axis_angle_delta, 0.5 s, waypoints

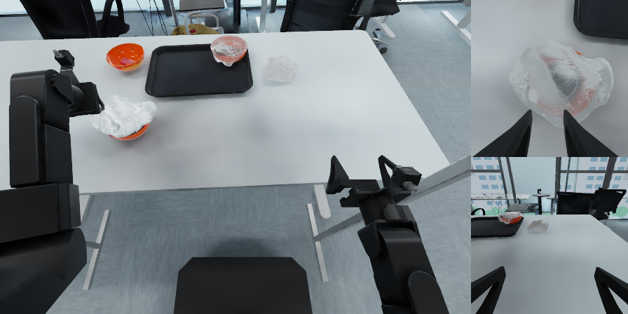R 430 -235 196, 100 0 -8, 0 -100 0, 99. L 613 407 171, 52 9 -85, 16 -99 -1, 34. Base. Camera 216 26 590, 50 0 -87, 0 -100 -1

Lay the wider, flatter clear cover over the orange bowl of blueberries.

done
